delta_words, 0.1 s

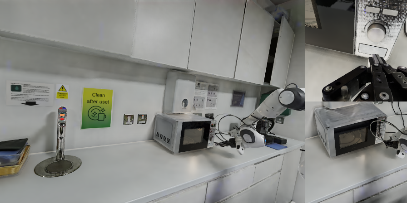R 585 414 1204, -63 41 66, 71 -4 70, 0. Camera 474, 1 9 100, 99 -11 0

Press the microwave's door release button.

R left 13 down 24 away 18 tipnear 4 ccw 1 tipright 1 open 1
